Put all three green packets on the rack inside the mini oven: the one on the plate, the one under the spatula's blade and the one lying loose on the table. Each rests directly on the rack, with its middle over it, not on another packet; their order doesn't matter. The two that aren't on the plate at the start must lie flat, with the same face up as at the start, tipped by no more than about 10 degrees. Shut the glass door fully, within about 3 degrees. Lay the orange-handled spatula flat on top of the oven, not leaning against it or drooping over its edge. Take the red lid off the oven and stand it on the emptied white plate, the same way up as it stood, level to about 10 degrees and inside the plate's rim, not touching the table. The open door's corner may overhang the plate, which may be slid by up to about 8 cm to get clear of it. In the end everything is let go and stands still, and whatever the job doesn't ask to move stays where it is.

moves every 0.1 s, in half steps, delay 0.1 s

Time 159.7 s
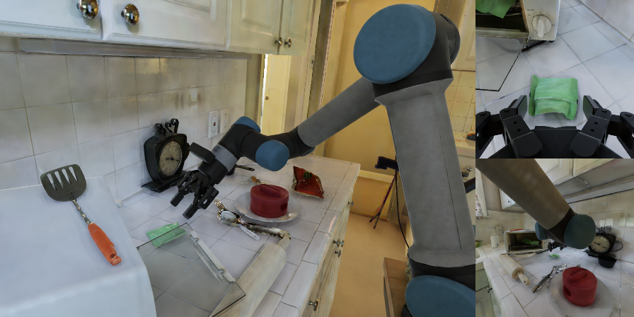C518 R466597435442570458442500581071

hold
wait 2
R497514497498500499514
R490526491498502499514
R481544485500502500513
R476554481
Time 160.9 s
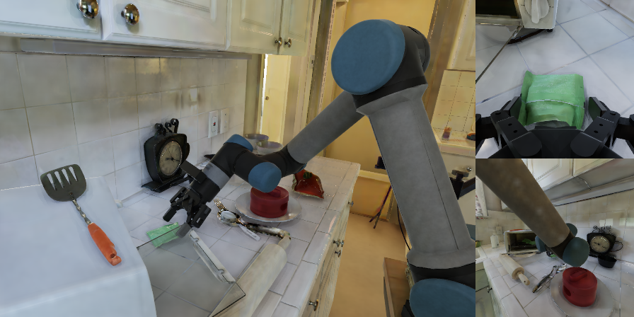C518 R461610431441570459442500582085

R497506497
hold
hold
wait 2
R501502498498502499460
R501502498498502499460
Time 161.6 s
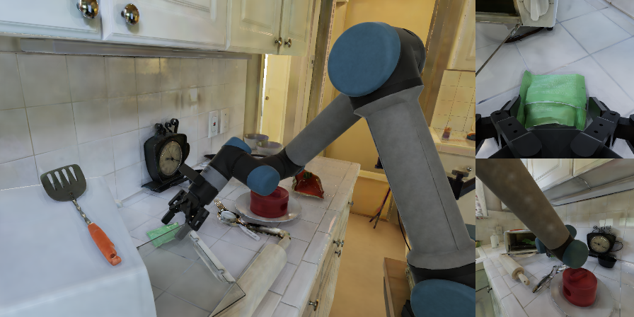C518 R460611431441570459443500582084

R501502498500500500460
R500500500500500500460
R500500500500500500460
R500500500500500500460
R500500500500500500460
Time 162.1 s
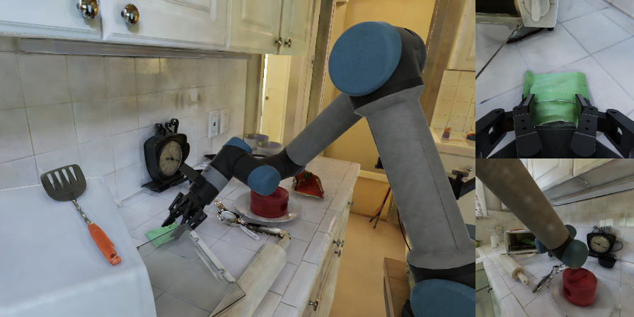C518 R460611430441569459443500582050

R504496499500500500460
hold
hold
R502476501
R499456502
R496416514
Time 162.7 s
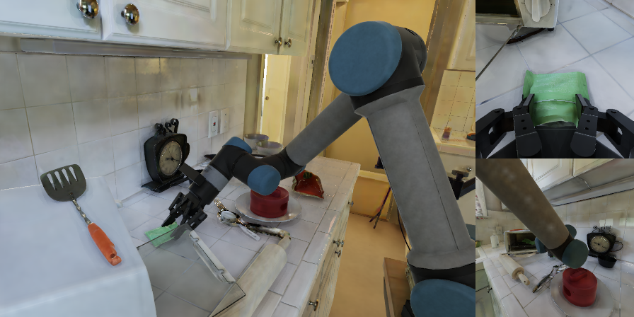C518 R460610430441569458443501582050

R491390525
R490388528
R492404523
R507434481501496502490
R521448444501492502490
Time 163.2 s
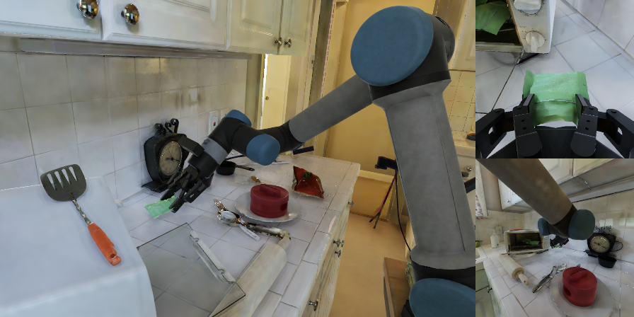C518 R459592434442570458442501582050

R539462392501488504490
R545462371501486504490
R552466352499484504490
R550466352499484504490
R551468348499486504490
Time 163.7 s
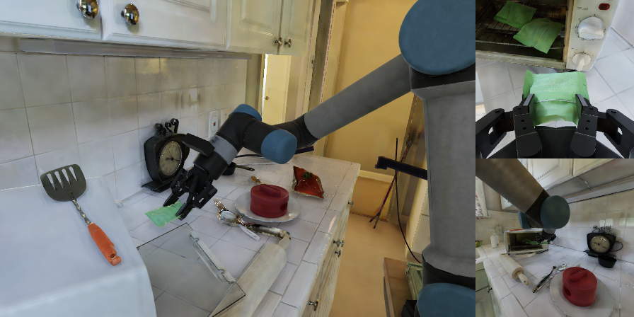C518 R468585409445569452435501576050

R546470349498486506490
R536480363498488506490
R527488377498490506490
R513494410499494504490
R509494436
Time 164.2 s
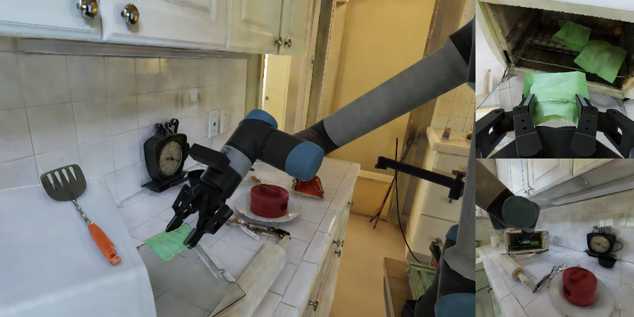C518 R477582378449567446428501569050

R501494471
R501494488
R500492500
R500492500
R500492500
R500492500
R500494500
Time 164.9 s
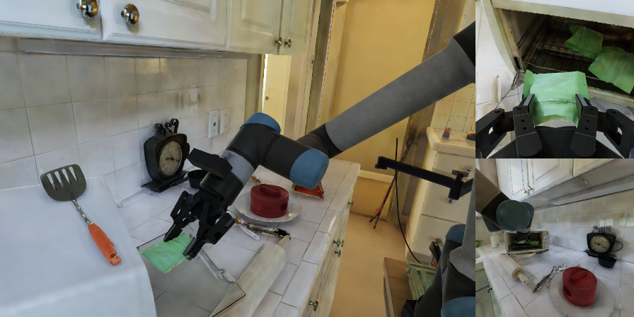C518 R478582373449566445427500568050

R500496500
hold
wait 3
R489504487500498500490
R478508475
R457518451500496500490
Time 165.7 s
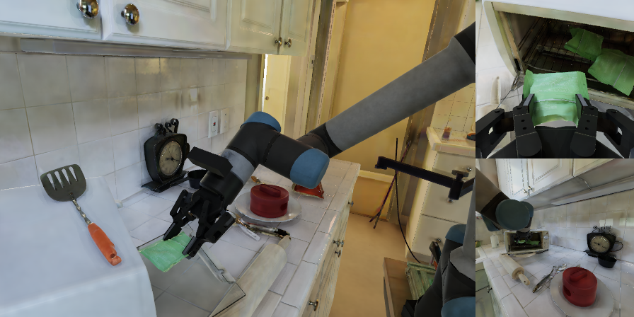C518 R477582371449566445427500568050

R446526440498496499490
R435534427498494499490
R434534429
R444532438501496498490
R454528448
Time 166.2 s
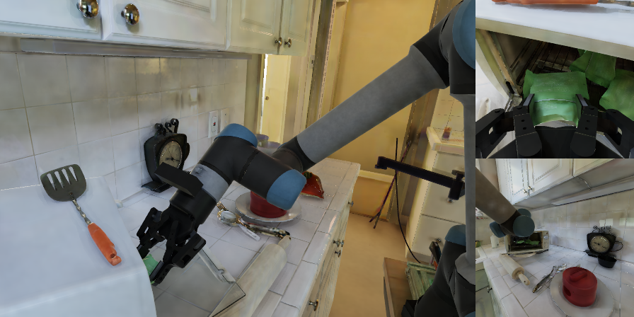C518 R464586357450565443425499566050

R465524460
R468520465
R476518473
R478518475
R487516486
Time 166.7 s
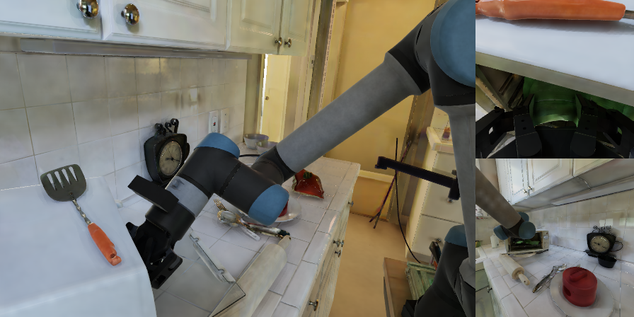C518 R457589349450565443424499565050

R493512494
R498510499
R498510499
R498510499
R500510500
R500508500
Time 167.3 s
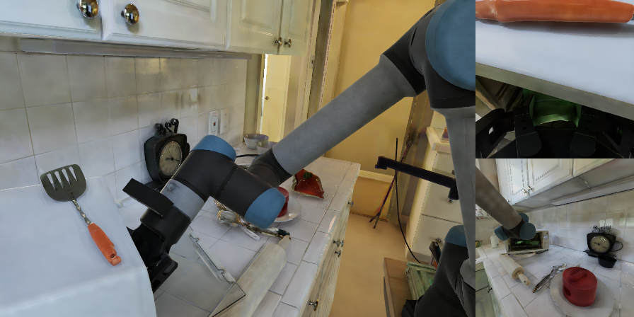C518 R456590348451565443424500565050

R500506500
R500504500
hold
hold
hold
R500500500500500500521
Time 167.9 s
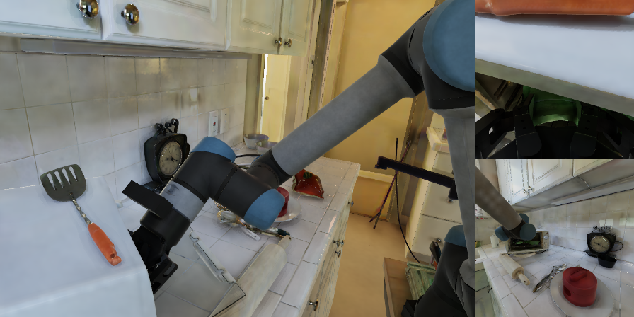C518 R456590348451566443424500565050

R500500500500500500521
R500498500500500500521
R500498500500500500516
R510490511
R519482522
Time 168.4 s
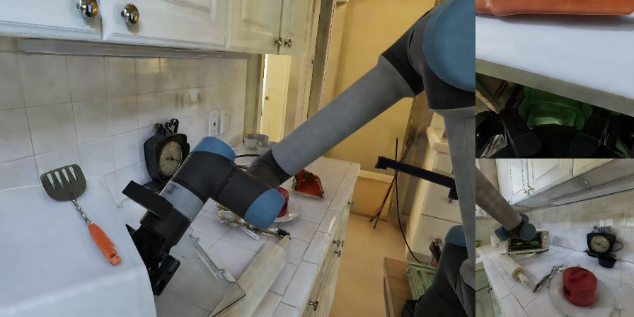C518 R456590348451566443424500565071

R538464545
R551450559
R568440580499502502500
R576438588499504504500
R583460601494516509500
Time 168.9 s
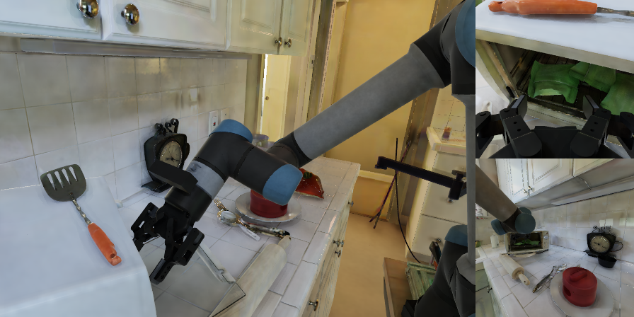C518 R466583360451566443424501565071

R583482607491524512500
R586504612491530512500
R586508612493530513500
R584526605493526511500
R579542600493524511500
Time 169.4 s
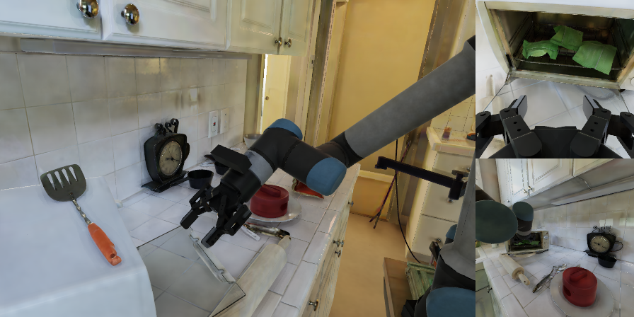C518 R485582384436558449438500578071

R561554580495518509500
R550558563498514508500
R531546539498508506500
R524534527
R511514513
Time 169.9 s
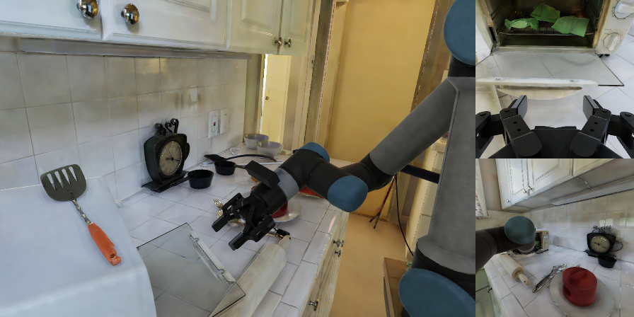C518 R497594400428553456447500585071

R505506505
hold
hold
R495516497501502496460
R489532493505502491460
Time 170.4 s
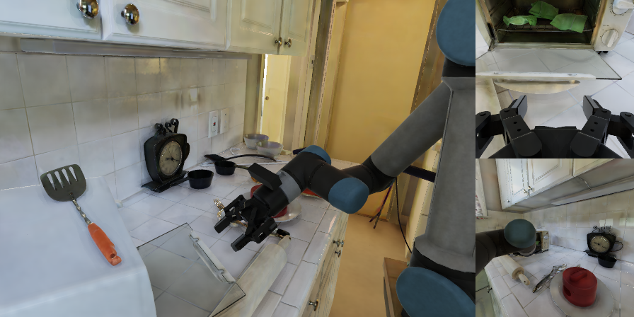C518 R498595401428553456448500585071

R483550487507500487460
R481554487508500486460
R476550483505500491460
R473542485503500495470
R471524484501500498479
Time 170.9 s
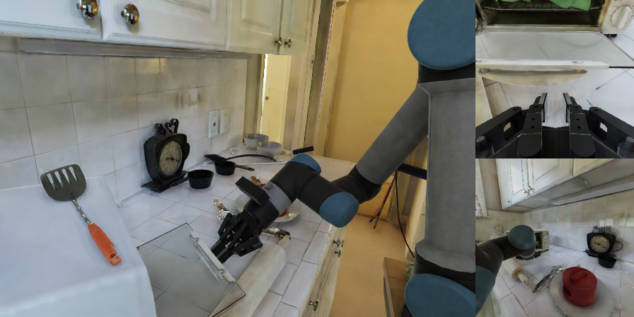C518 R493605398432561459448500586014

R473510485501500498494
R478480488
R484460490
R484436492
R480424489
